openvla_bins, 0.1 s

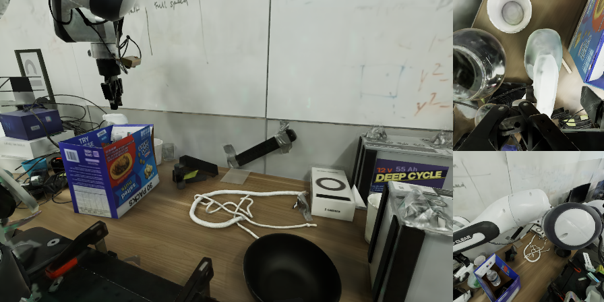R -429 -178 873, -1 90 43, 10 43 -90, 52. Camera 416, -3 -94 -34

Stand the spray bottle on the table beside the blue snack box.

128 133 130 128 128 127 157
